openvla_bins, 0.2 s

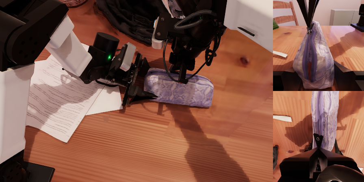R 92 -58 630, -27 43 86, -22 84 -49, 0. L 60 -8 695, 94 33 11, -24 84 -49, 55. Camera 625, 0 -50 -87

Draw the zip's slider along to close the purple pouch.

128 128 128 129 126 129 55 128 128 128 128 128 128 41
